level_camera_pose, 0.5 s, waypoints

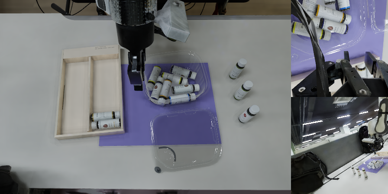R -19 452 265, 3 95 -30, -7 -30 -95, 28. Camera 553, -1 90 44, 100 1 0
R495613316503595470493470405028

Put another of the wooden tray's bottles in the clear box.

R479616309507587451511451413029
